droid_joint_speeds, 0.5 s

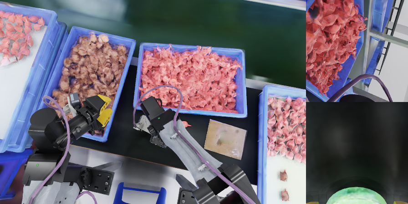R joints 44 106 63 -50 0 -36, 217 -24 23, -4 -3 -100, 98 -18 -3, 39. L joints 11 37 23 -15 41 -85, 252 169 195, 77 -52 -37, 43 1 90, 49. Camera 150 1 772, 24 5 -97, 21 -98 0

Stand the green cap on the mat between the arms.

[0.00, 0.05, -0.04, 0.09, 0.00, 0.01, 0.60, 0.00, 0.00, 0.00, 0.00, 0.00, 0.00, 0.46]
